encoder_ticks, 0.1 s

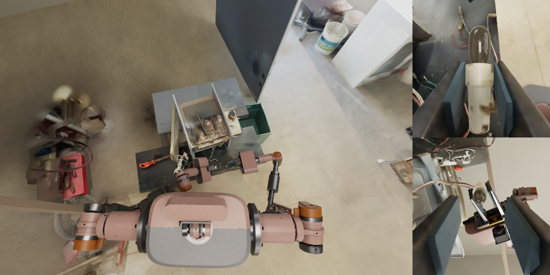R joints 108 -88 -71 -62 67 114 84, 339 -160 132, -17 96 -20, -97 -13 19, 34. L joints -87 -96 157 -110 6 71 17, 325 -62 129, 30 -60 -74, -95 -22 -21, 21. Camera 18 -32 1353, 38 2 -92, 1 -100 -1
3281,1042,1237,1343,2816,3346,3007,34,1057,961,3833,794,2122,2861,2241,21

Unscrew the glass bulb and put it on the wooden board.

3281,1042,1237,1343,2816,3346,3007,34,1058,961,3828,812,2110,2836,2247,9
